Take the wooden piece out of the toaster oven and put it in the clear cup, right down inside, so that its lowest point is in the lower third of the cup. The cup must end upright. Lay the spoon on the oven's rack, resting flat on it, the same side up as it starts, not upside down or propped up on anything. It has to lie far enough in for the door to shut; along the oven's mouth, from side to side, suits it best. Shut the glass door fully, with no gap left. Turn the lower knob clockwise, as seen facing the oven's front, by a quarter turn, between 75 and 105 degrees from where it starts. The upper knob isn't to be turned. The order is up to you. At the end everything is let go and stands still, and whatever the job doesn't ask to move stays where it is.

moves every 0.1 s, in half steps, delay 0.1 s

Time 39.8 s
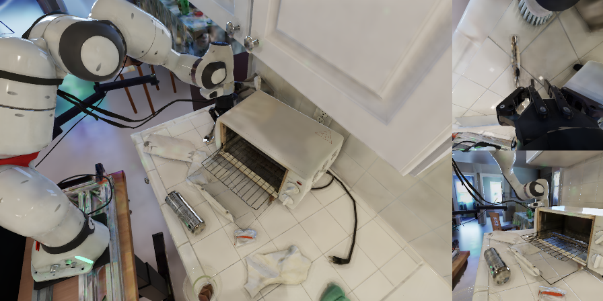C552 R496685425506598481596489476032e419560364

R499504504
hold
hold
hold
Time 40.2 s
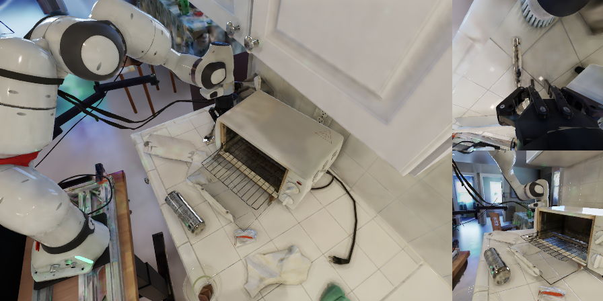C552 R496686426506598481597490477032e419561365

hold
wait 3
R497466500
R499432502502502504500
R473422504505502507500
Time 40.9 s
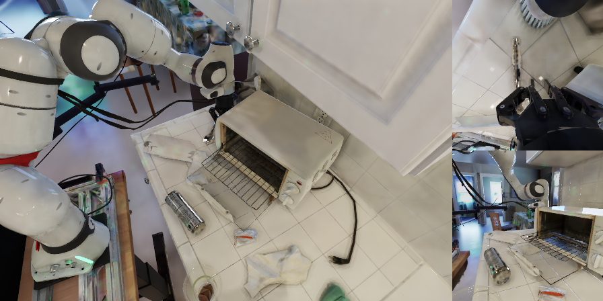C552 R496684426505598480597490477032e418560365

R448422503507502511500
R425456502510502513500e462450473
R412488498510502513500e462458480
R420508492508502512500
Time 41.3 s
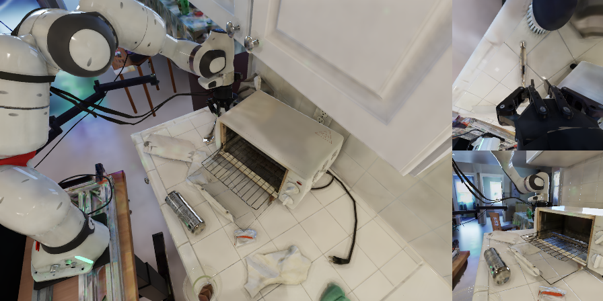C552 R489676428499599484597497475032e416556363

R444524486505500507500
R466530484
R483530486
R489528488
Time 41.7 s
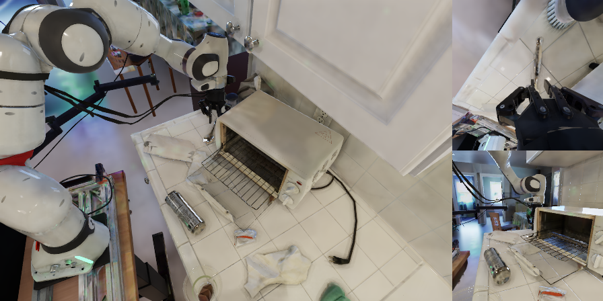C552 R483680427495599484597501475032e413555363

R492522494e484498507
R496520499e482502511
R499522502
R502524501
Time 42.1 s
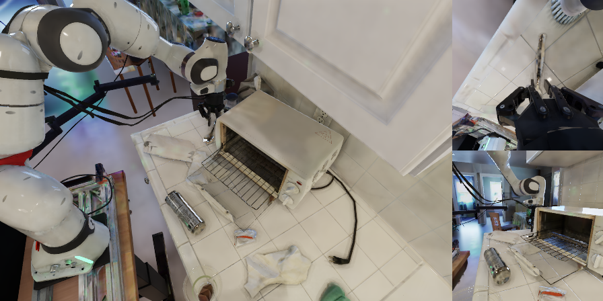C552 R481682427494599485597502475032e413555364

R506528500
R507526498
R507520498
R506512500
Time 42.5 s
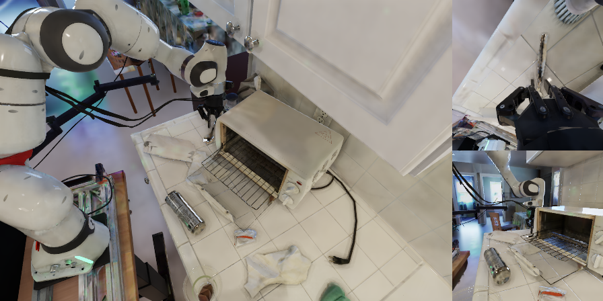C552 R481685427495599485597502475032e412557365

R506508500
R504504501
R503504500
R500504497
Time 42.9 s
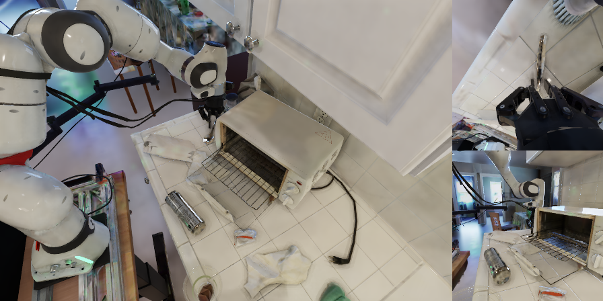C552 R482686427496599486597500475032e412557365

R498502496
R497500497
hold
R497496500
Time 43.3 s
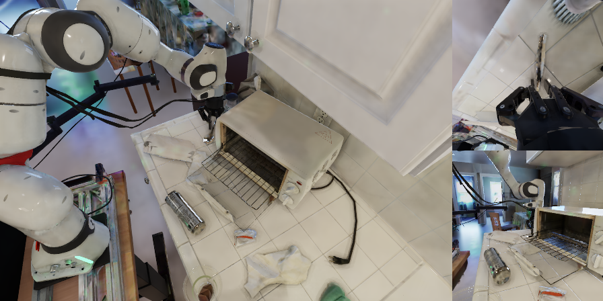C552 R482687427496599486597500475032e412557365

R498496499
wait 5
R497498500500500500469
R497498500500500500469
R497498500500500500472
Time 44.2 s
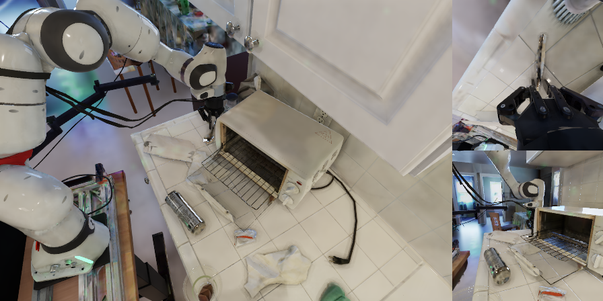C552 R482686427496599486597500475019e412557365

R498500499500500500481
R500500500500500500490
R500500500500500500491
R502500501500500500491
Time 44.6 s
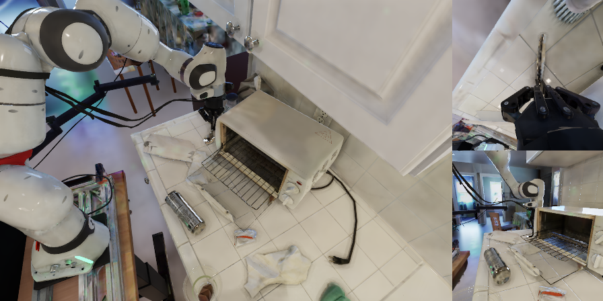C552 R482686427496599486597500475010e412556365

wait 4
R494466495
R488434490501498498491
R471404475502486494491
R458386459503472490491
R443382438505460485491
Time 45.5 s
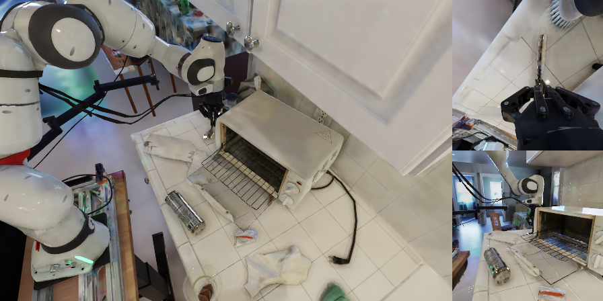C552 R481677427499599488598499480010e409550359

R434386423506454484491
R431398399505448488491
R433408382505446491491
R446428378504450495491
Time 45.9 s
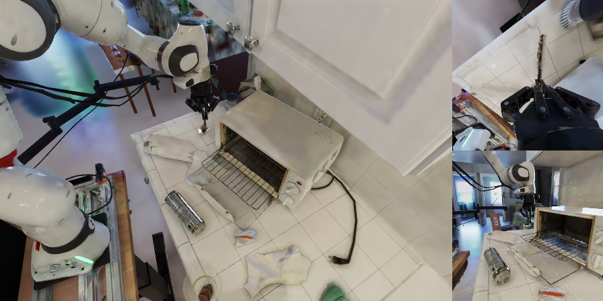C552 R472661417508599491600493504010e401537343

R458444380504456498491
R468454386503460500491
R481468421503472500491
R494476424503474500491
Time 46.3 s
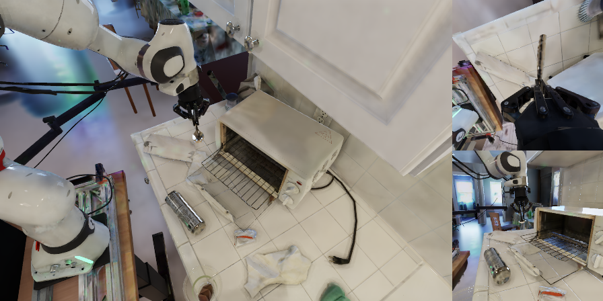C552 R466655401508600494597494523010e397529325

R506480419500474500491
R515482405500472500491
R517484425501478498491
R524486423501478498491
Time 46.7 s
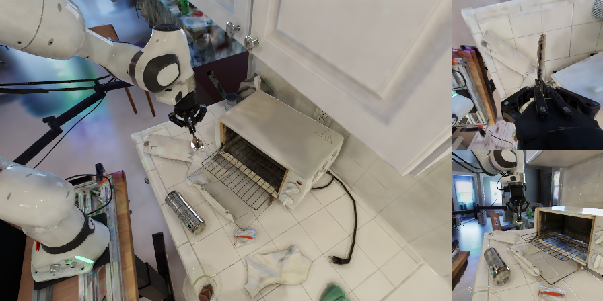C552 R465653390506600495594496535010e395527314

R531488421500476497491
R538492409500474497491
R534492429500482497491
R544496430501482496491
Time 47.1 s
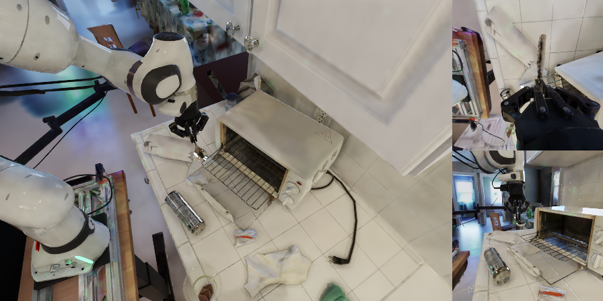C552 R468654379504600496589498545010e394527307

R553498429501480493491
R563502420501476490491
R555500436499482492491
R560502438501484490491
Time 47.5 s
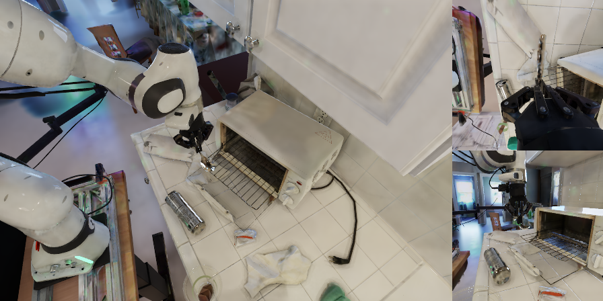C552 R473655369506600498584496554009e394527303

R569502441500482487491
R573504439500482487491
R584508435499482486491
R594510436499482483491
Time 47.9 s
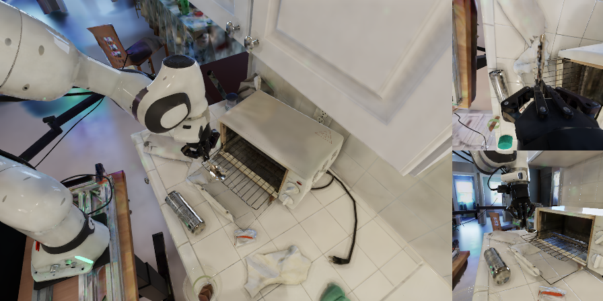C552 R480656362509600501579492561009e394527301

R584510448496484483491
R588516452494486482491
R587518456494486482491
R576516463493488484491
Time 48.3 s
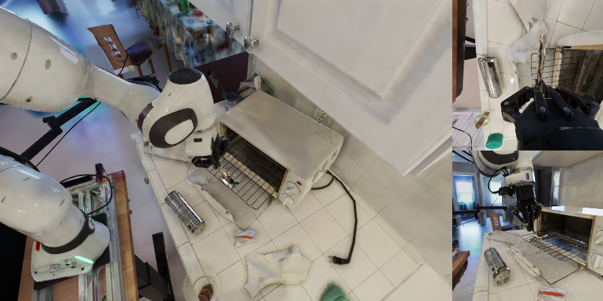C552 R489658357516599504574485566009e396528303

R570524468492492488491
R563526475493494489491
R561528481494496492491
R551520486494496492491
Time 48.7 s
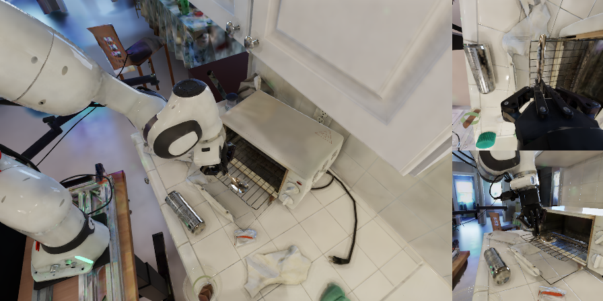C552 R495662353520598505570482569009e399528307

R546520492494498495491
R542516497494500495491
R543514499494500495491
R543514499494500495491
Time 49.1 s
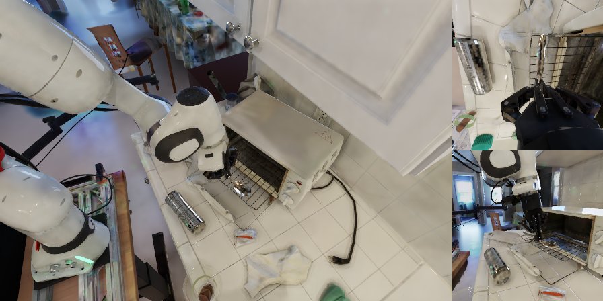C552 R496666353520598505570482569009e402528313

R541514498494500495491
R542514497494500495491
R541510498494500495491
R538506498494500498491
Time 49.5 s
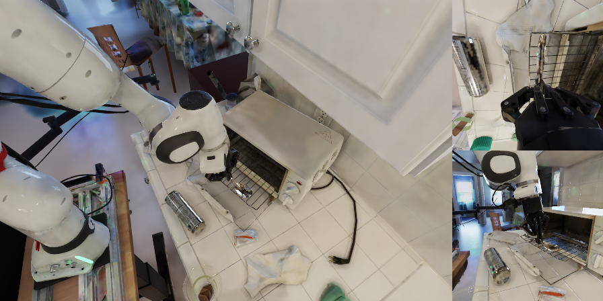C552 R497668353521598504570482569009e403529317

R534500500494498498491
R531498500495498496491
R527498502495498496491
R527498502
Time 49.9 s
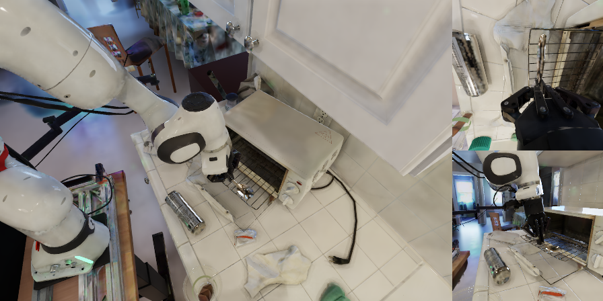C552 R499669352521598504569482570009e404530319

R524498502
R519498503
R510500501
hold
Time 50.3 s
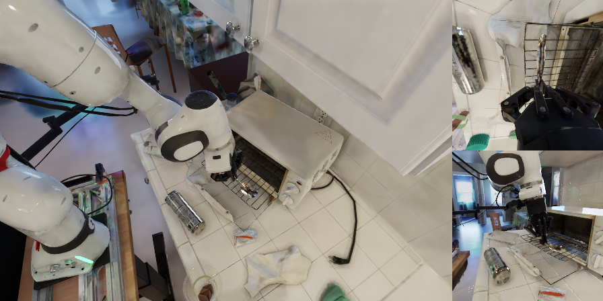C552 R502669353523597502569482570009e405530321

hold
hold
R497498497
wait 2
R497498497
R497498497
R497498497
hold
R496498499
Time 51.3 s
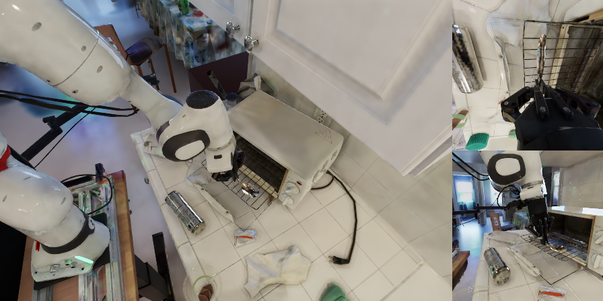C552 R502669353523597502569482570009e405530322

R496498502
R496498502
R496498502
R496498502500500500514
R496498502500500500513
R497498500500500500513
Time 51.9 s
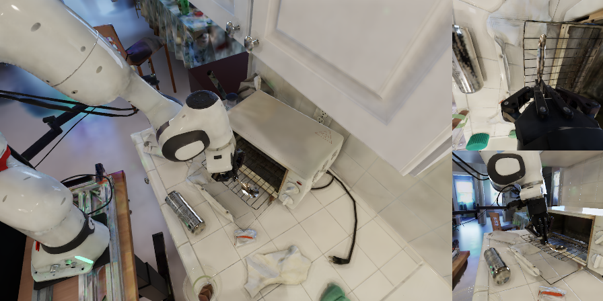C552 R502668353523597502569482570018e405530322

hold
R498474499
R498448496
R493442484500492506478
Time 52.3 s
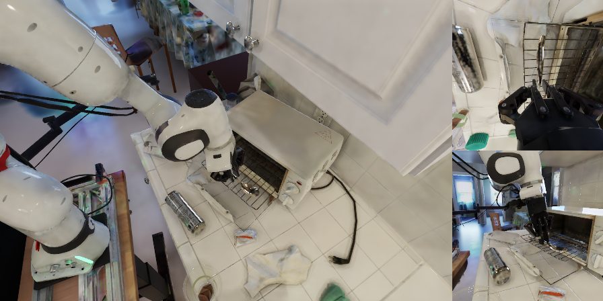C552 R502667353523597502568482571022e404530318

R488442471504484511478
R483460452505472515481
R479480438504462517490
R475496431504454520500
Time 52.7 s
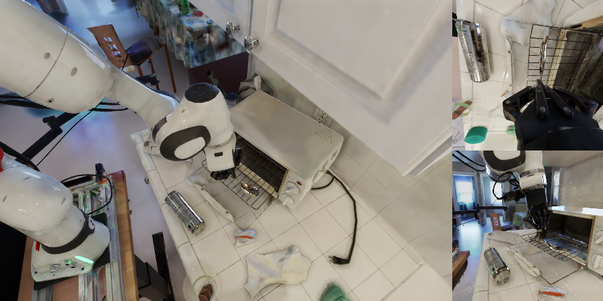C552 R500660347518598505561485578000e401528308

R468506433507452522500
R472524450507452522500
R477538465509452521500
R486560485507452519500
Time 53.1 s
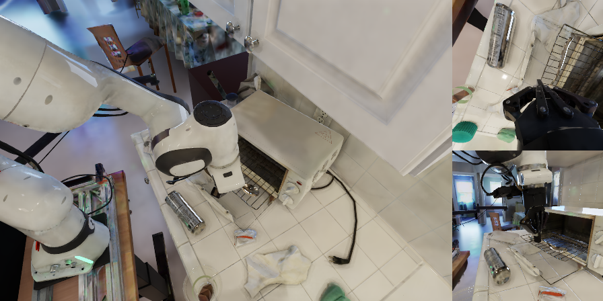C552 R495662337505599512543487589000e401528304

R500574494503452518500
R516562493495464509500
R533542489486476501500
R539524488483486499500
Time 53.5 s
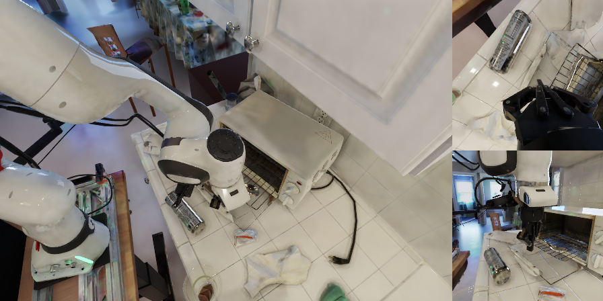C552 R491671337494598519528484595000e405529315

R552512513492482485500
R566504533502474473500e517516554
R582502546508470462500
R586504547512468458500
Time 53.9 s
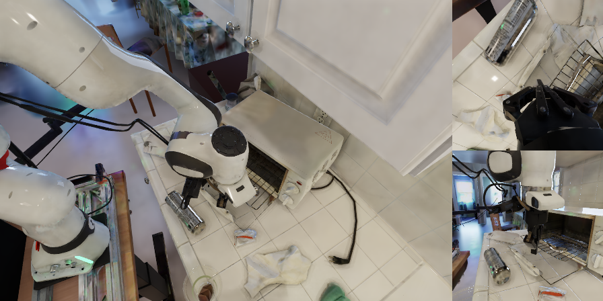C552 R496672341500598519516481597000e407531325

R589508544511466457500
R590508545512466455500
R593510548511466454500
R595510549509466455500
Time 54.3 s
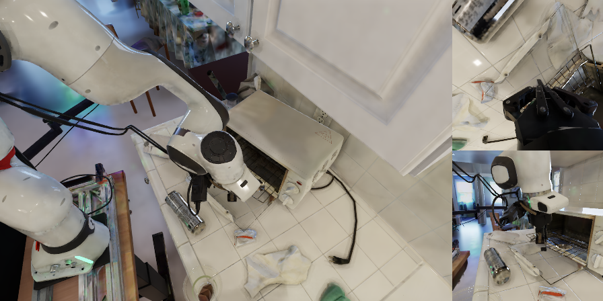C552 R504673349516594531495470595000e409533328

R576510534503476466500
R573512531502480470500
R568510529499482473500
R566510530501484474500
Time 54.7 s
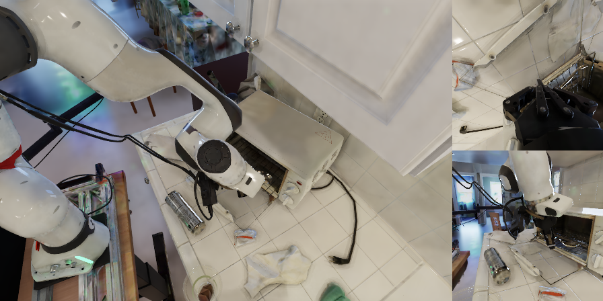C552 R511673354525589538479467592000e413535332

R556510524498488480500
R551510523499492486500
R546510521499494489500
R543510524501494490500
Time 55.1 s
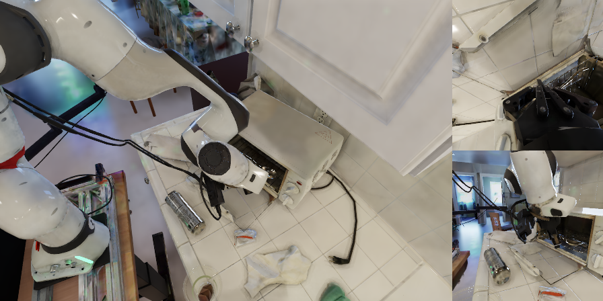C552 R516673357529587540472468590000e415537334

R541512522501494490500
R539512522499494492500
R537512521499496492500
R536512520499496492500
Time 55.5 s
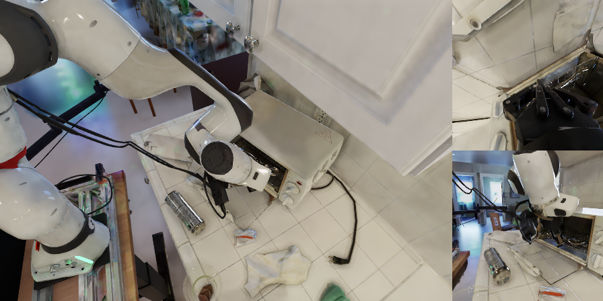C552 R518672359531586541469468590000e416538336

R531514516500496494500
R528514513
R525514511
R522514508
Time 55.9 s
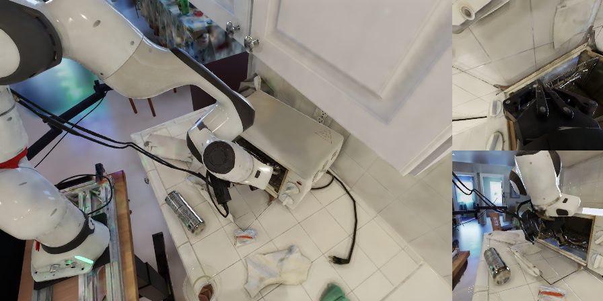C552 R519672360531585542468467589000e416539336

R522514508
R520514507
R519514506
R515512505
